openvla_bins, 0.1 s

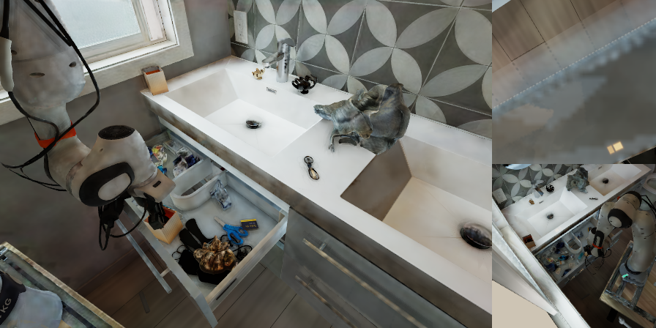R -263 174 750, 5 73 69, -29 -65 70, 48. Camera 434, -5 -73 -69

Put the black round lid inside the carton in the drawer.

128 128 128 128 128 128 188
